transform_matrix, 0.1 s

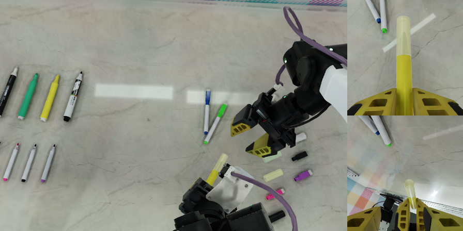R 346 -132 101, -31 62 -72, -58 -72 -38, 41. L 251 -63 64, 62 -5 -79, -48 -82 -32, 14. Camera 149 3 755, 35 1 -94, 4 -100 0
right matrix: 0.757 -0.578 -0.306 0.346 -0.299 -0.721 0.625 -0.132 -0.582 -0.382 -0.718 0.101; gripper: 0.041
left matrix: 0.626 -0.479 0.615 0.251 -0.573 -0.818 -0.053 -0.063 0.529 -0.319 -0.787 0.064; gripper: 0.014

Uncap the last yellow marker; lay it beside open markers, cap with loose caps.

right matrix: 0.762 -0.527 -0.377 0.344 -0.156 -0.714 0.682 -0.102 -0.628 -0.461 -0.627 0.096
left matrix: 0.509 -0.492 0.706 0.263 -0.680 -0.733 -0.020 -0.043 0.528 -0.470 -0.707 0.096; gripper: 0.000
